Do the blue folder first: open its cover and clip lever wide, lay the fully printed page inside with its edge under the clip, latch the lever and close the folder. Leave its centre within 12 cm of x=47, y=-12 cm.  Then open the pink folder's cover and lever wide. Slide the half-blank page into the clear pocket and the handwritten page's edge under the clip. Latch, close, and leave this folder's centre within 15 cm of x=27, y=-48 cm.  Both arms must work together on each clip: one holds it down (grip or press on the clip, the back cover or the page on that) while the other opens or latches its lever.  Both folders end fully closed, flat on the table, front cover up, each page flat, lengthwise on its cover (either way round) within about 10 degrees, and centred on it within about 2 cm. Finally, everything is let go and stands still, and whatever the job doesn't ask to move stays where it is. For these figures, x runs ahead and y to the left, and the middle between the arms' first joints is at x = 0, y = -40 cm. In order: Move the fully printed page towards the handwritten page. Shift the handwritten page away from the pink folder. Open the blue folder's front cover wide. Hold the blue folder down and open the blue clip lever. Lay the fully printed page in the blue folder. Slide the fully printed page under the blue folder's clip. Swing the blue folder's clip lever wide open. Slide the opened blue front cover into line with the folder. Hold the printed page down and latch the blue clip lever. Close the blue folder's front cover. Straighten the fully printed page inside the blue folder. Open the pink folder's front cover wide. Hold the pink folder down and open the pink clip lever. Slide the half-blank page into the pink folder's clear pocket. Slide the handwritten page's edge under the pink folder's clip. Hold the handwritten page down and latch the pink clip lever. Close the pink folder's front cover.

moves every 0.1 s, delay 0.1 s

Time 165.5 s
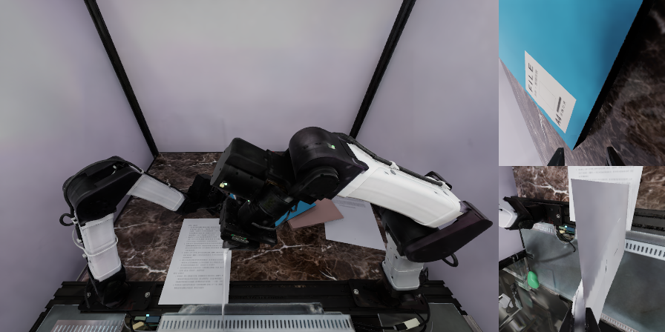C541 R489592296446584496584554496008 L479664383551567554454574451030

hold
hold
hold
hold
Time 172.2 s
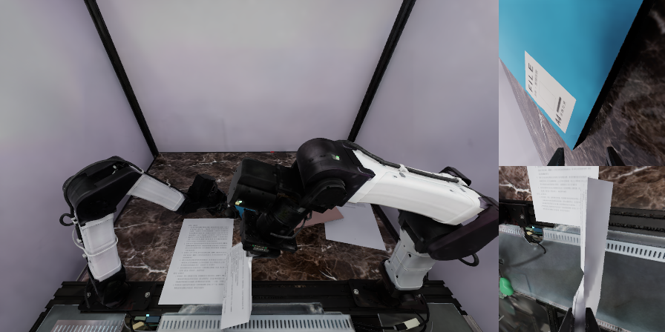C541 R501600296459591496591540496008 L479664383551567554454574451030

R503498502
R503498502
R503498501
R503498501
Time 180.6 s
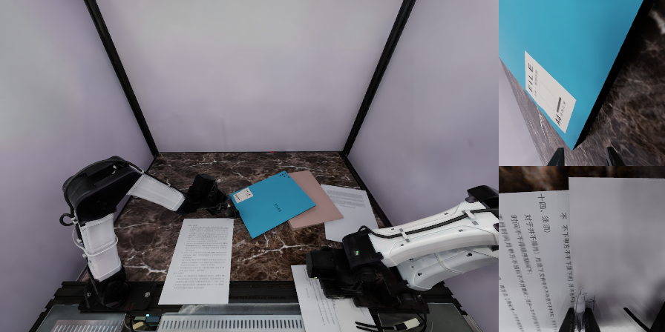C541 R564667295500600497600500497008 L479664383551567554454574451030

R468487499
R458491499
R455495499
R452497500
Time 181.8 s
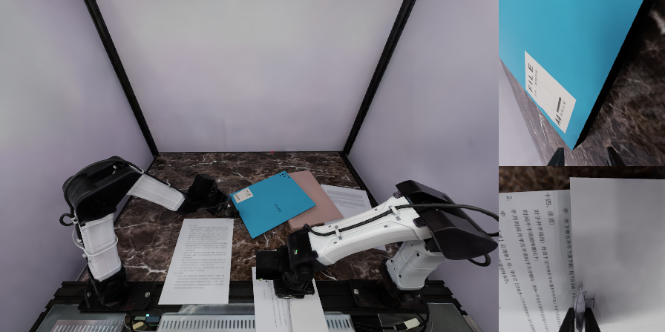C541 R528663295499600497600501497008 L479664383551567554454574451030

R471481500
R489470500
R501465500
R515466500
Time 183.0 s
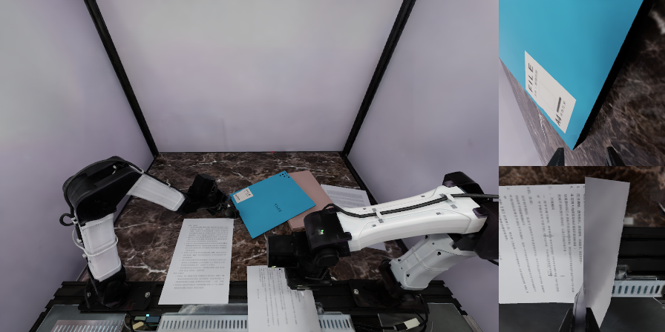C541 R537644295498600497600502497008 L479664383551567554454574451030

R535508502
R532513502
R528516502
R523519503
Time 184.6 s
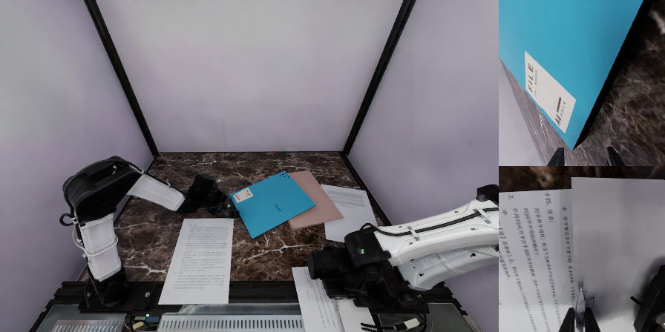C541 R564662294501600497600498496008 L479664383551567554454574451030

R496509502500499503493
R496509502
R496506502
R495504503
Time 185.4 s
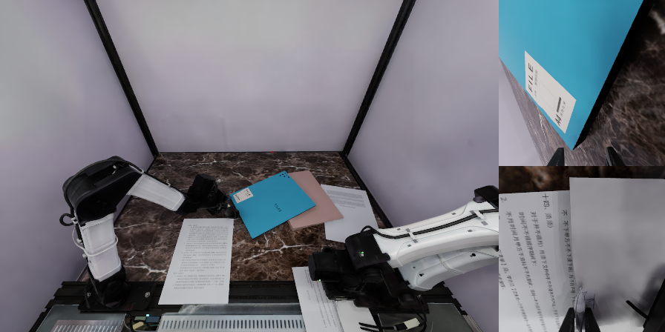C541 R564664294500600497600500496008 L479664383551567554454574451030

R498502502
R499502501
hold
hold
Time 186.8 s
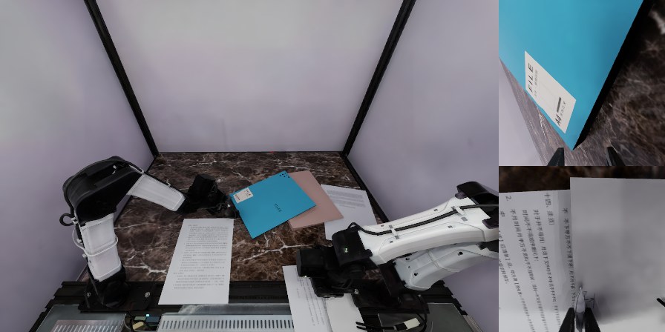C541 R555663296500600497600500497008 L479664383551567554454574451030

R452493500
R450493500
R450493499501500503493
R450493498
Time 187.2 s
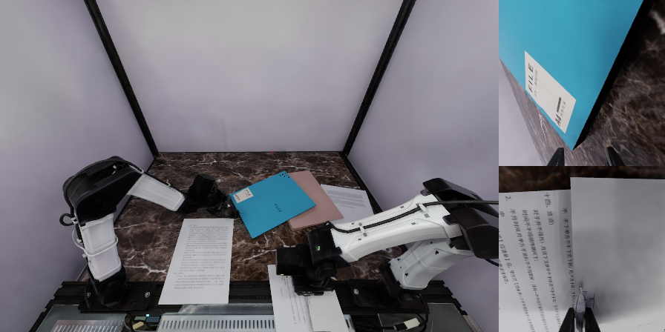C541 R542663297501600497600499497008 L479664383551567554454574451030

R451493497
R453489497
R455486496
R471475496
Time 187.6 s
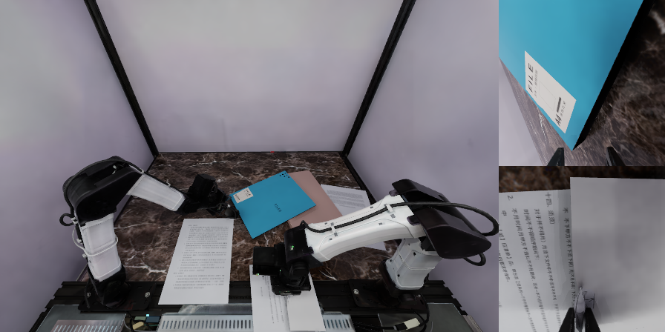C541 R526663297498600497600502498008 L479664383551567554454574451030

R486467496
R503460496
R510456496
R515454496
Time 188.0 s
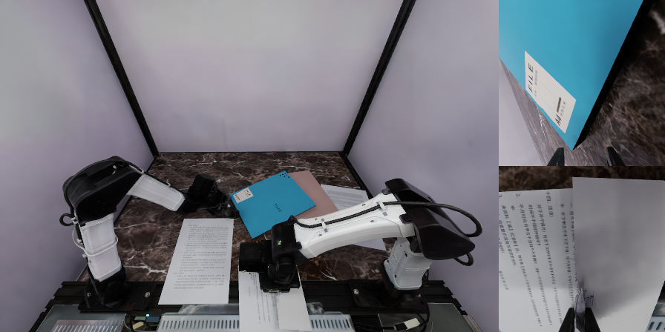C541 R520657297499600497600501498008 L479664383551567554454574451030

R517452497
R520455497
R522459497
R524462497
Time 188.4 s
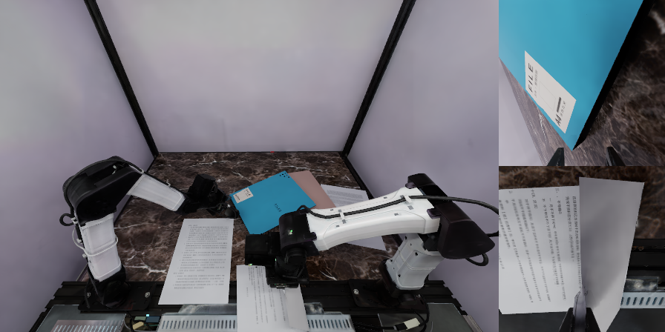C541 R525647297499600497600501498008 L479664383551567554454574451030

R525464497
R519472498
R514480498
R508488498
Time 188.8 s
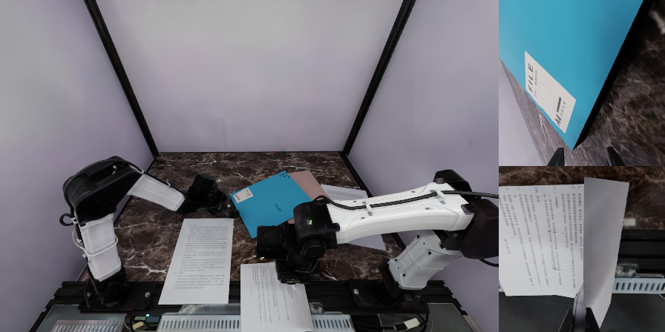C541 R530640297498600497600502498008 L479664383551567554454574451030

R505491498
R504491498
R503491498
R502491498
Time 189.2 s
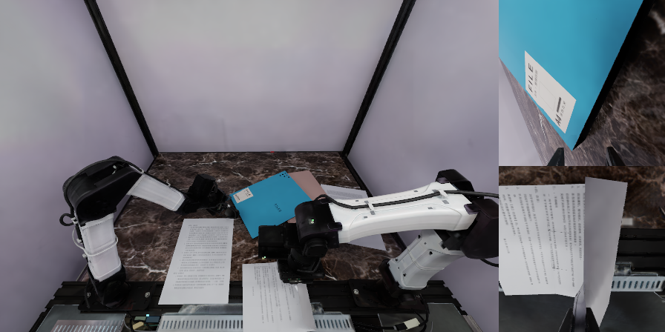C541 R531639297499600497600500497008 L479664383551567554454574451030

R501491498
R499493499
R498495500
R498498500
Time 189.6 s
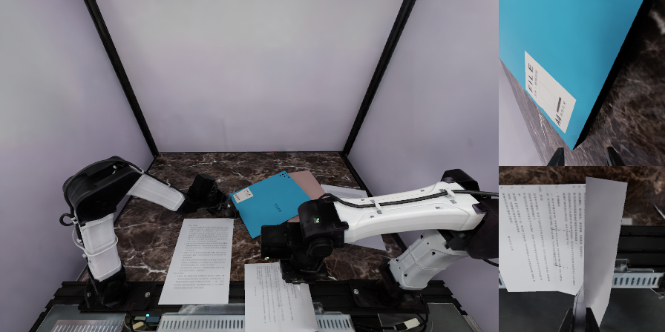C541 R532637296499600497600501497008 L479664383551567554454574451030

R498500500
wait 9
R505502500500500506493
R511502500500500512493
R518502500500500518493
R519500500500500522493
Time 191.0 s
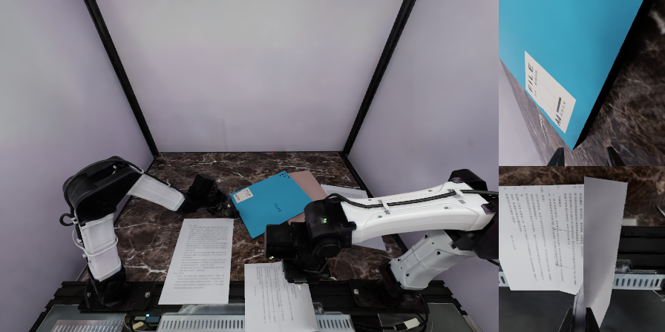C541 R534637296494600498600506497008 L479664383551567554454574451030

R515500501500500524493
R512503501499500523493
R511507501499500520493
R510508500499499518493
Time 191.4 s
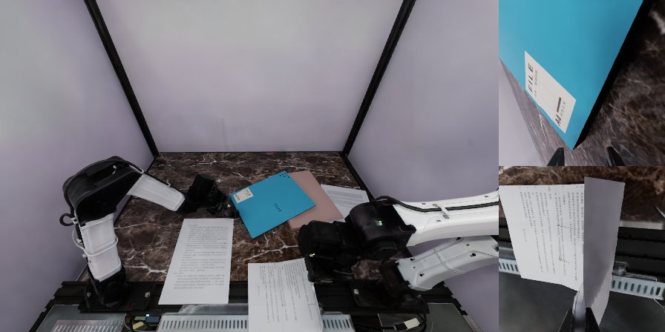C541 R542637296472596499596528496008 L479664383551567554454574451030

R509510500499499514493
R510511500498499512493
R509512500498499509493
R509512500498499508493
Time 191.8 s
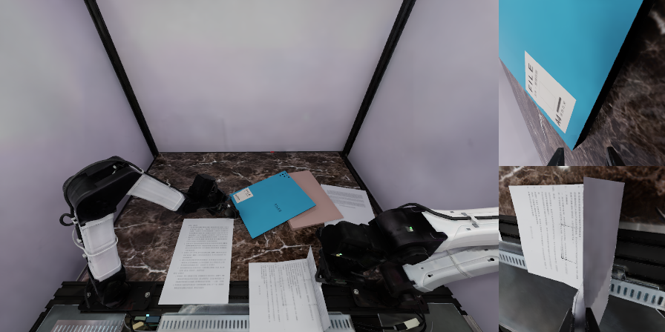C541 R547638296459591499591541496008 L479664383551567554454574451030

R507511499499498506493
R503509499499498504493
R502509499499498504493
R502510499499499503493
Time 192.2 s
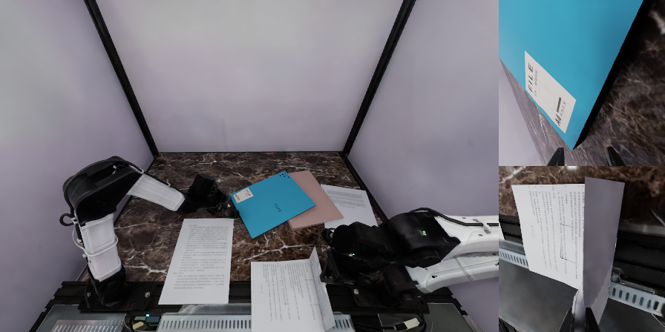C541 R550640296453589499588546496008 L479664383551567554454574451030

R505511499499499504493
R506510499498499504493
R504509499498499504493
R501508499498498502493
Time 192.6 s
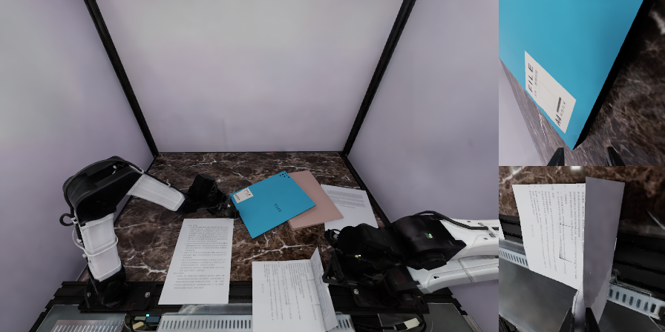C541 R552641296450587500587549496008 L479664383551567554454574451030

R499508499
R498508499
R498507499
R498507498
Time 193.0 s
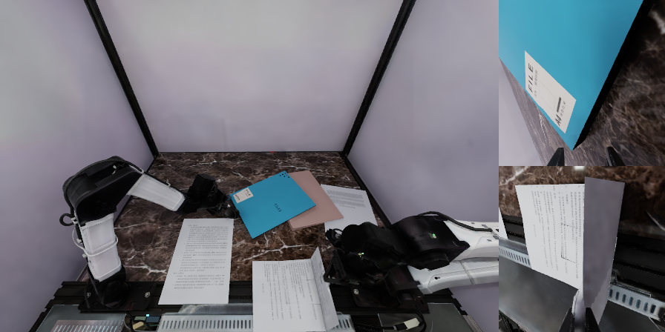C541 R553641296449586499586551496008 L479664383551567554454574451030

R498506498
R497504499
R498502500
hold
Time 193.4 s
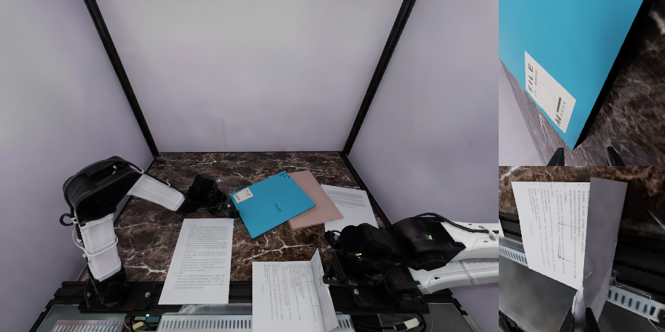C541 R553643296449586498586551496008 L479664383551567554454574451030

hold
hold
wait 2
R491499500500501505493
R483498500500501510493
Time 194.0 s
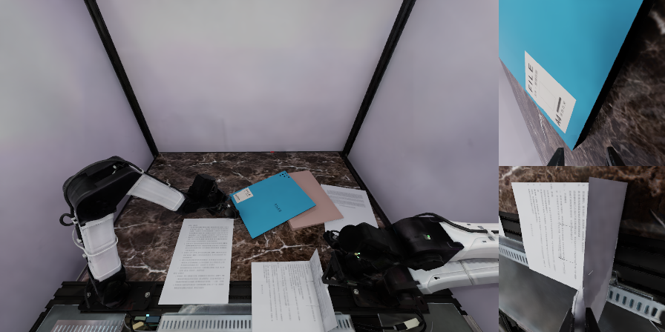C541 R552643296448586497586551497008 L479664383551567554454574451030

R474496500500501513493
R469494500500501515493
R467494500500501513493
R466494499500501513493
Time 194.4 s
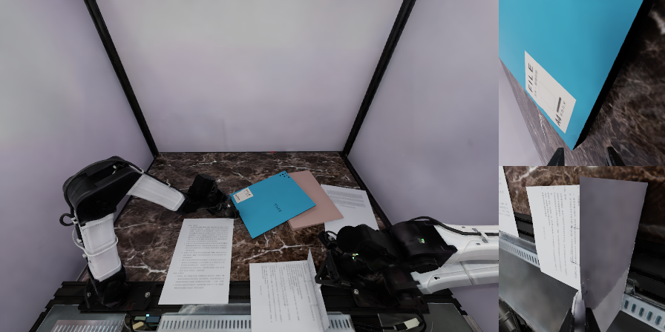C541 R547643297441580498580559497008 L479664383551567554454574451030

R464494498499501512493
R466493498499501511493
R472492499499501510493
R483491499499501509493
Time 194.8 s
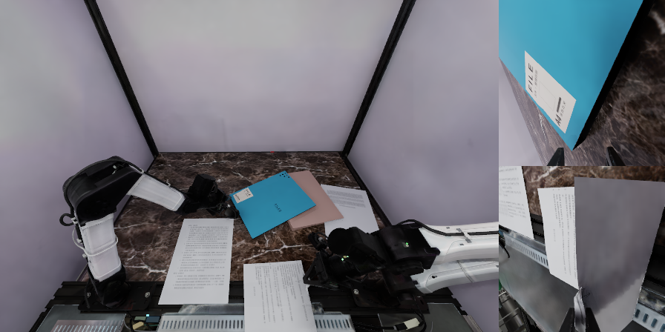C541 R538645296435576498576564497008 L479664383551567554454574451030

R493492498499501508493
R501493498499501506493
R506495498499501505493
R507495498499501503493
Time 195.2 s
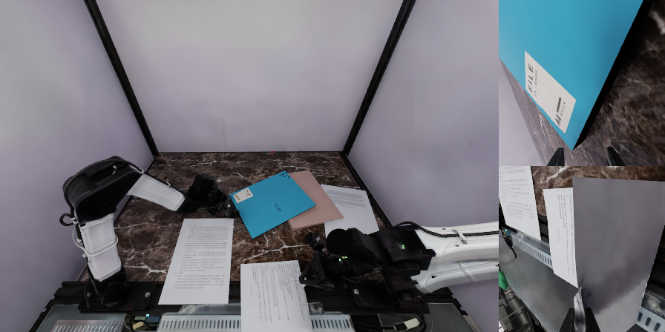C541 R537644297432573498573568497008 L479664383551567554454574451030

R506497498
R507499499
R509502499
R512502499
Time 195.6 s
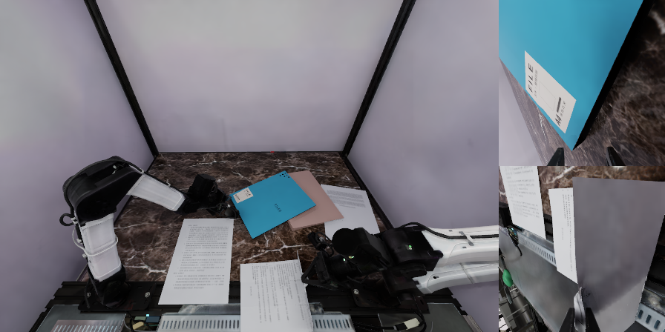C541 R538643296430571498571570497008 L479664383551567554454574451030

R512502498
R509501498
R507502499
R505503499
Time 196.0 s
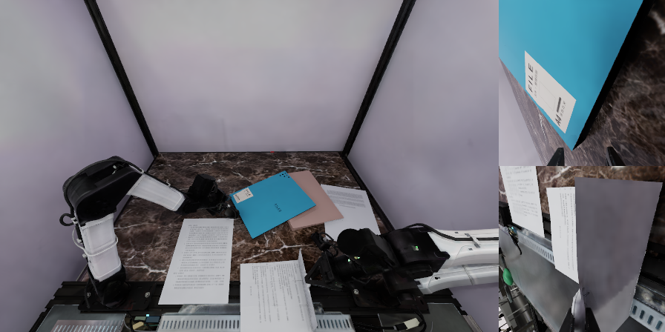C541 R540643296429571498571571497008 L479664383551567554454574451030

R503502499
R503501499
R502500499
R502500499
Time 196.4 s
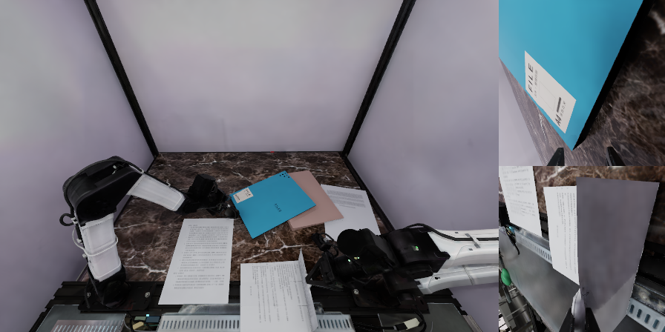C541 R541644296430571498571570497008 L479664383551567554454574451030

hold
hold
hold
hold
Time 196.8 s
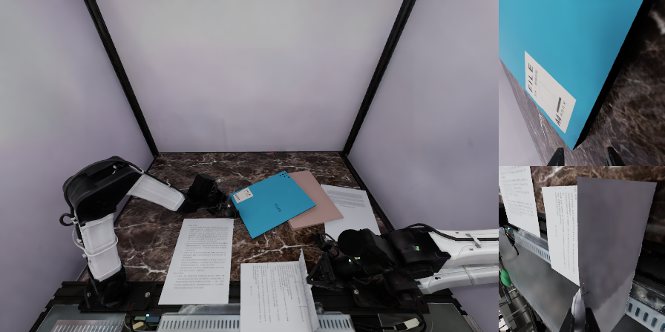C541 R541644296430572498572570496008 L479664383551567554454574451030

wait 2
R490499501501500497493
R480499501501500492493
R470496501501500489493
R464494500501499488493
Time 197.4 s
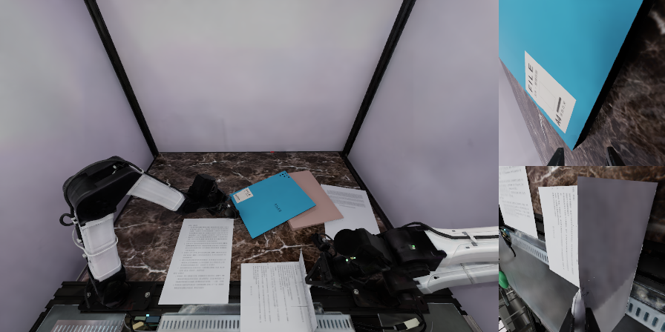C541 R539644296434575497575565495008 L479664383551567554454574451030

R464493501501500490493
R466491502502500491493
R480487502502501490493
R495486502502500488493
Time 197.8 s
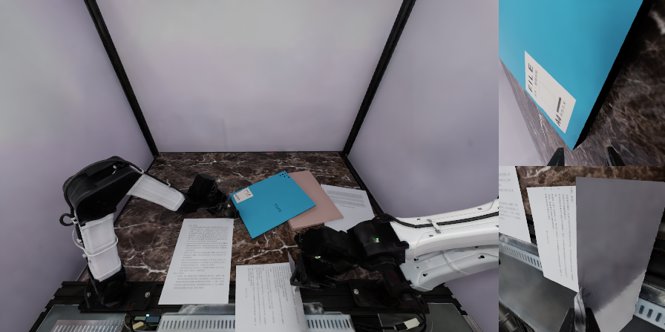C541 R529644296446584496584554495008 L479664383551567554454574451030

R512485502502501488493
R522487502502500487493
R528494502502500487493
R531497502502500488493
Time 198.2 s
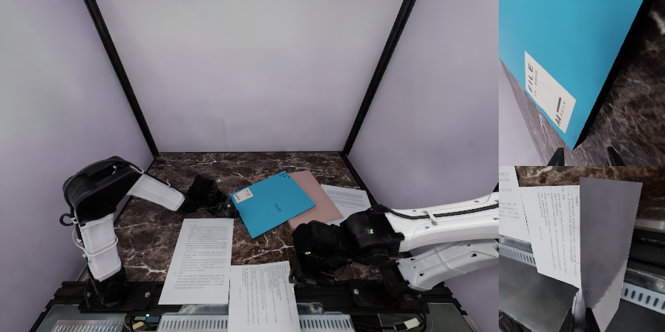C541 R530640295454589495589546495008 L479664383551567554454574451030

R531497503503500490493
R530495503503500491493
R529498504503500492493
R529502504503500492493
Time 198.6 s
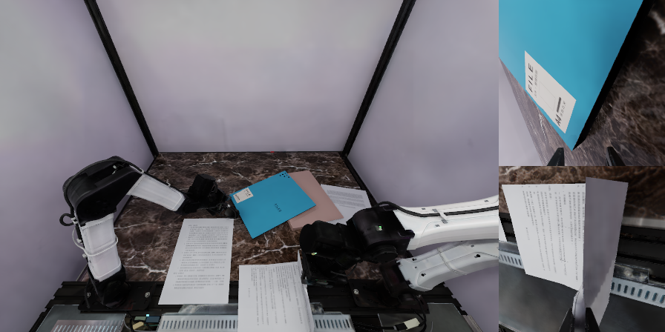C541 R538639295463593495593537495008 L479664383551567554454574451031

R528508504503500492493
R528514504503500492493
R528520503503500491493
R526520503503499491493
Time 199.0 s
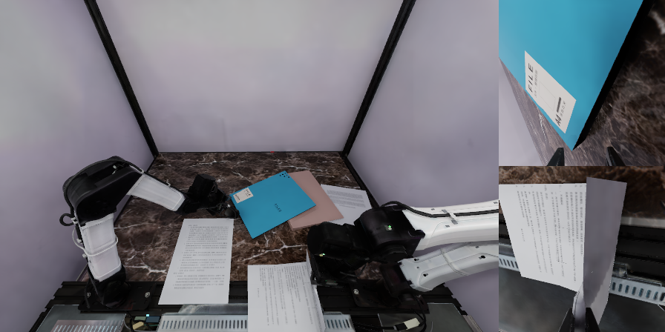C541 R545641295468595495595532495008 L479664383551567554454574451031

R519514504503499494493
R517513505503499494493
R516512504503499494493
R517515504503499493493
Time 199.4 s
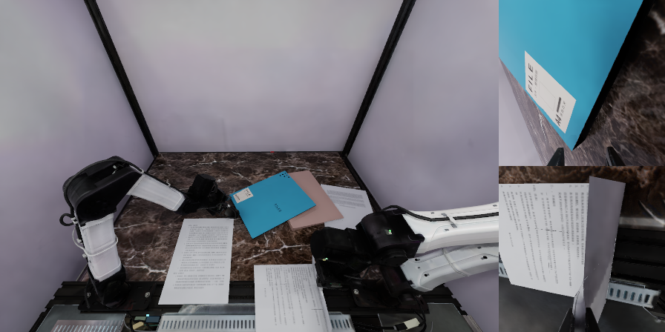C541 R549644295472596495596528495008 L479664383551567554454574451031

R517515504503499492493
R519516504503499491493
R521518504503499490493
R523520504503499488493
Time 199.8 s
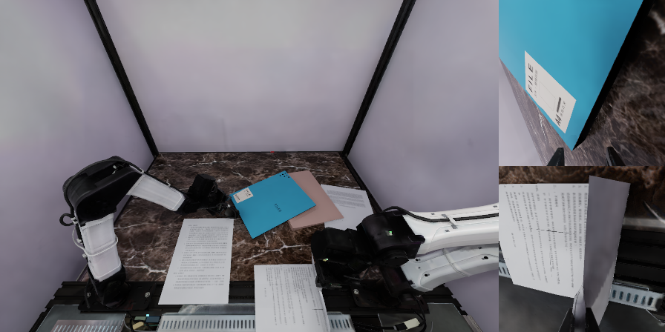C541 R548645295470595496595530495008 L479664383551567554454574451031

R526521504503499487493
R529522504502499486493
R530521504502499486493
R530521504502499485493
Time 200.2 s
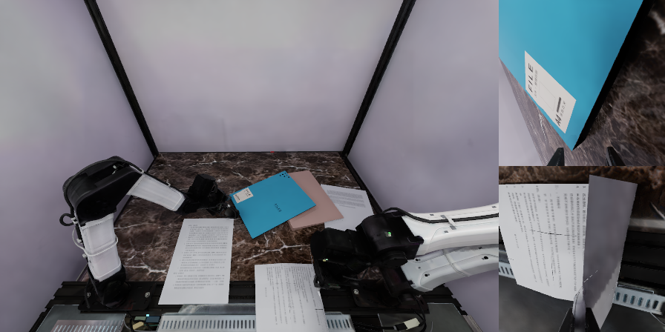C541 R547645295468595496595532495008 L479664383551567554454574451031

R531520504503499484493
R532520503503499484493
R532520503503499484493
R532520503503499484493
R532520504503499484493
R532520504503499484493
R525510504503499489493
R518500504503499493493
